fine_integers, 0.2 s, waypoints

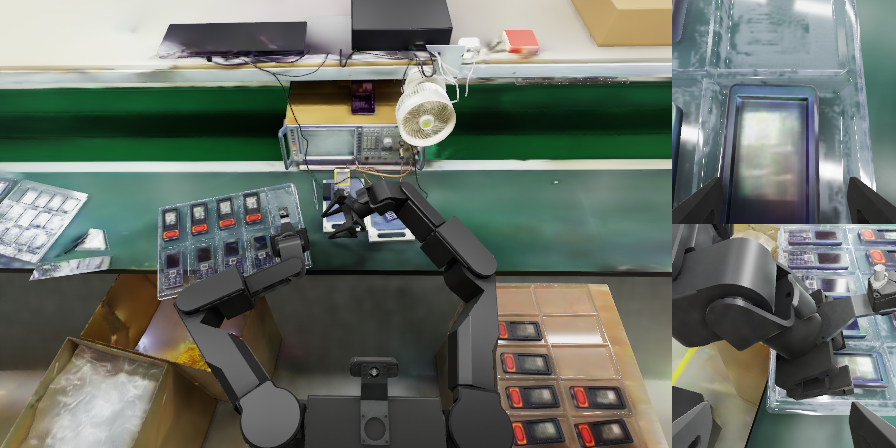R 503 106 934, -23 85 -47, 96 27 1, 70. L 547 234 790, 63 16 -76, 25 -97 0, 64. Camera -123 48 1860, 56 3 -83, 2 -100 -3
50296,10607,93375,-13075,-17236,-7887,6986,54741,23415,79004,-28447,-3615,-10549,6362

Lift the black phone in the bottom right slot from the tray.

50267,10618,93361,-13088,-17260,-7888,7024,54569,23222,79339,-28639,-3507,-10110,6364
